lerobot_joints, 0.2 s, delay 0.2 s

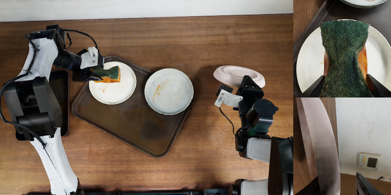R joints -10 89 14 63 -1 -89, 371 -309 130, 97 -16 -21, 21 -3 98, 32. L joints 7 130 108 -72 41 99, 435 196 103, 1 -66 -75, -100 -1 -1, 44. Camera 14 15 890, 38 1 -93, -2 -100 -2
{"right_j1.pos": -10.1, "right_j2.pos": 89.2, "right_j3.pos": 14.3, "right_j4.pos": 62.8, "right_j5.pos": -1.0, "right_j6.pos": -88.7, "right_grip.pos": 34, "left_j1.pos": 7.3, "left_j2.pos": 130.3, "left_j3.pos": 107.7, "left_j4.pos": -71.6, "left_j5.pos": 41.3, "left_j6.pos": 99.4, "left_grip.pos": 45}

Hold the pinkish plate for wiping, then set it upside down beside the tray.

{"right_j1.pos": -10.3, "right_j2.pos": 77.8, "right_j3.pos": 13.3, "right_j4.pos": 38.7, "right_j5.pos": -1.0, "right_j6.pos": -88.8, "right_grip.pos": 55, "left_j1.pos": 7.3, "left_j2.pos": 130.3, "left_j3.pos": 107.7, "left_j4.pos": -71.6, "left_j5.pos": 41.3, "left_j6.pos": 99.4, "left_grip.pos": 41}
